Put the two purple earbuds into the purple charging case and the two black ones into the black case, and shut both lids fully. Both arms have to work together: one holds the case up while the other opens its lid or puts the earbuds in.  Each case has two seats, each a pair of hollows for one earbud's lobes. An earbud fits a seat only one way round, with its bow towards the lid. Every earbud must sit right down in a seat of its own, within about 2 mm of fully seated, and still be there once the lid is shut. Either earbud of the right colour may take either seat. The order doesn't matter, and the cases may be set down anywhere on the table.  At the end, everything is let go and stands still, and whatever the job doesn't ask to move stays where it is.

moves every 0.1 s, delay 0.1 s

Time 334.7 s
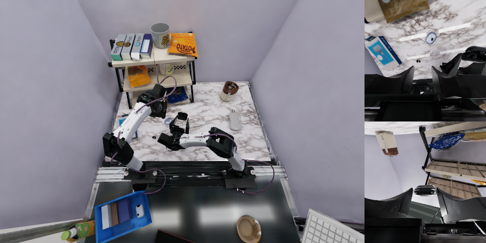C561 R500702369525520595403501525069 L463697368501592538599505485046

L486553476475504501500
L484554474474503501500
L484554473474503500500
L485550474475503500500
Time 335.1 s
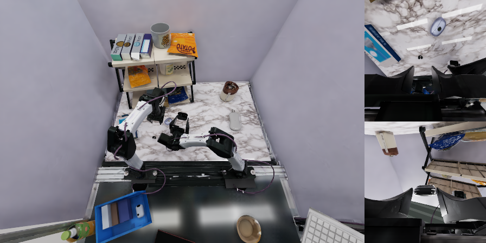C561 R500702369525520595403501525069 L458709365498598521599505484046

L486549474476503500500
L489544475478503499500
L490539476480503498500
L492534478482502498500
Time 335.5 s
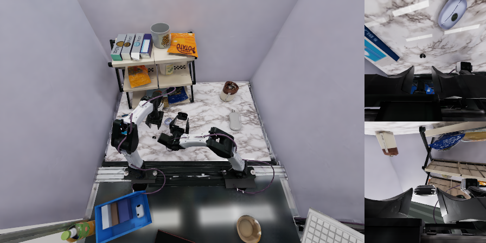C561 R500702369525520595403501525069 L454720362495600505598506483046

L495526481485502497500
L497523482487502497500
L498521482487502497500
L497521481487501497500
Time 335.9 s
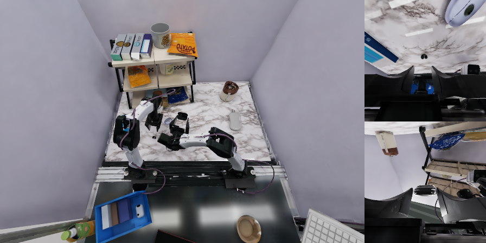C561 R500702369525520595403501525069 L452724361494600499598505482046

L497521480487501497500
L496520480487501497500
L497519480487501497500
L497520480487501497500
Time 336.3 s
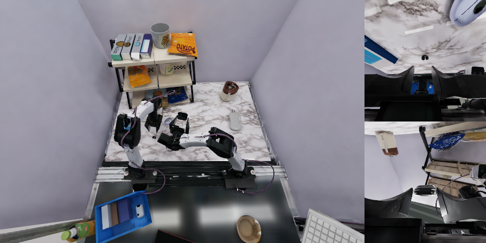C561 R500702369525520595403501525069 L451728360494600494598505482046

L498517481488500497500
L499514481489500497500
L500511482490500496500
L501511482491501496500
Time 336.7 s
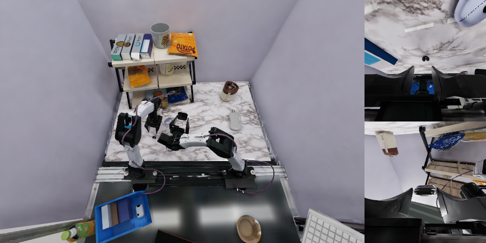C561 R500702369525520595403501525069 L450729360493599492598505482046

L501511482491501496500
L500511482491501496500
L500509484492500497500
L500505489494500498500
L501501493496500499500
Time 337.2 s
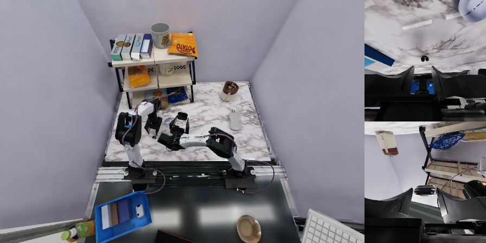C561 R500702369525520595403501525069 L450732356496599486598501482046

L501499496
L500499497
L499499498
L500499500
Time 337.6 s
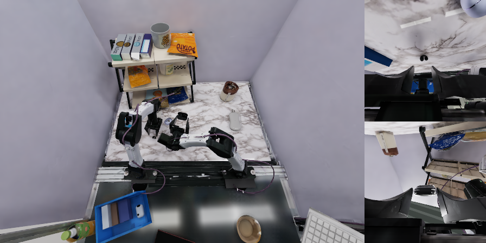C561 R500702369525520595403501525069 L450732355497599484598500482046

hold
hold
hold
L500499502
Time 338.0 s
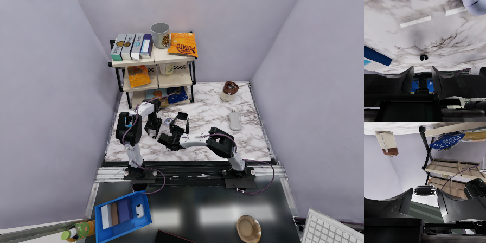C561 R500702369525520595403501525069 L450732355497599484598500482046

L500499502
L500499502
L500499502
L500499502
L499499502
L500499502
L500499502
L500499502
L500507502501502500500
L501513501501503500500
L501514501501504500500
L501518500501504500500
L500519497500504500500
L500519495500504500500
